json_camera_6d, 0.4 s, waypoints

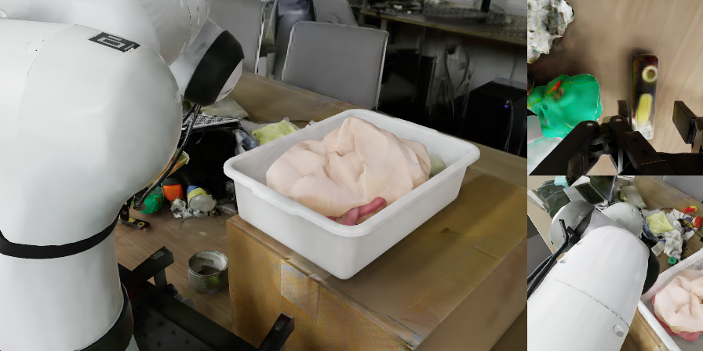R -324 88 1209, -15 82 56, -44 45 -78, 44. Camera 721, 0 -87 -50
{"arm": {"position": [-0.324, 0.088, 1.209], "rotation": [0.887, 0.359, -0.289, -0.436, 0.452, -0.778], "gripper": 0.044}}

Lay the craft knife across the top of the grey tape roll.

{"arm": {"position": [-0.329, 0.101, 1.221], "rotation": [0.904, 0.344, -0.254, -0.398, 0.457, -0.795], "gripper": 0.044}}
